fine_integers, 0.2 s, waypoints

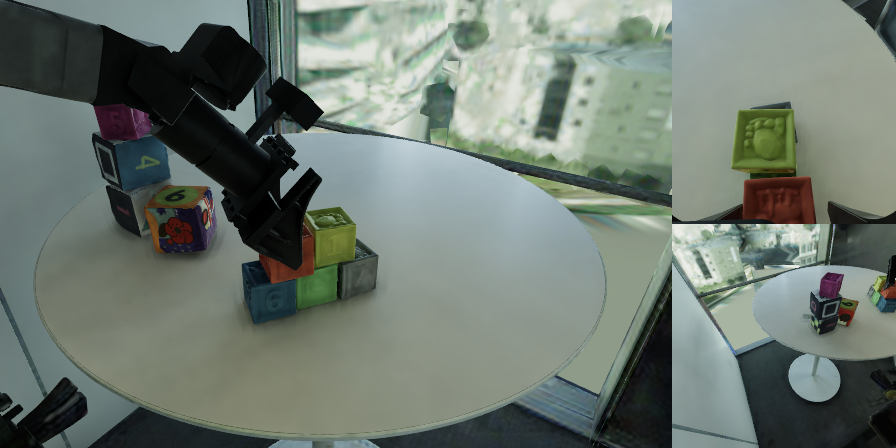R 488 -111 93, 57 -39 -72, -56 -83 1, 73. Camera 149 -409 374, 73 48 -49, 56 -83 2
48808,-11115,9326,26036,-7927,10498,7324

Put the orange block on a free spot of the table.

49059,-10803,9229,26220,-7590,10572,7324
